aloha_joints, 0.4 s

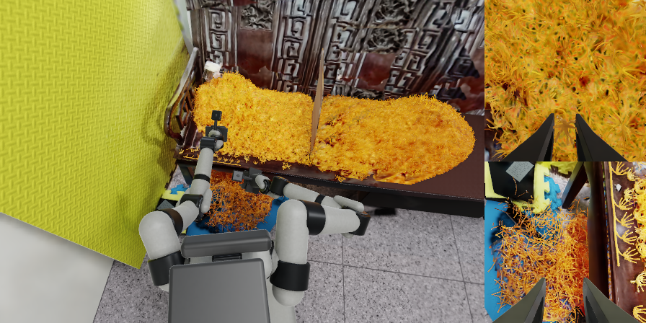R joints -20 57 -54 -121 5 26 -19, 401 -49 77, 37 57 -73, 93 -23 29, 32. L joints -20 -16 -4 -64 -8 38 -4, 673 34 95, 74 -21 -64, -24 -97 4, 18. Camera -135 -32 1227, 48 -2 -88, -7 -100 -2
[-0.344, -0.285, -0.062, -1.120, -0.138, 0.664, -0.078, 0.20, -0.356, 0.992, -0.948, -2.118, 0.094, 0.447, -0.327, 0.36]

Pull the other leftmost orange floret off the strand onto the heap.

[-0.401, -0.342, 0.001, -0.955, -0.184, 0.538, -0.076, 0.00, -0.354, 1.143, -0.951, -2.197, 0.141, 0.398, -0.313, 0.38]
